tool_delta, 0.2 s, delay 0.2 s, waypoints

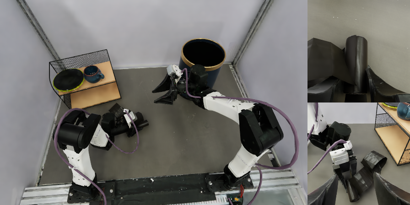R 7 607 435, -99 1 -13, -13 3 99, 54. L -77 837 398, 87 26 42, 44 -2 -90, 27. Camera 858, 0 84 55, 100 0 0

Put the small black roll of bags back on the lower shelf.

R500500500499500500501 L533501482500500500473
